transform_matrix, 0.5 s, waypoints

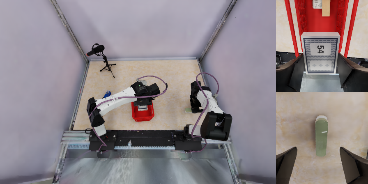R 200 -380 90, -3 -47 -88, -100 8 -1, 88. L 183 15 197, 39 3 -92, 9 -100 0, 63. Camera -159 18 973, 49 3 -87, 0 -100 -3
right matrix: -0.079 -0.996 -0.030 0.200 -0.879 0.084 -0.470 -0.380 0.471 -0.011 -0.882 0.090; gripper: 0.088
left matrix: 0.917 0.090 0.389 0.183 0.084 -0.996 0.033 0.015 0.391 0.002 -0.920 0.197; gripper: 0.063

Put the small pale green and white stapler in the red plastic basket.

right matrix: -0.073 -0.996 -0.045 0.196 -0.878 0.085 -0.471 -0.379 0.473 0.005 -0.881 0.090; gripper: 0.089
left gripper: 0.022
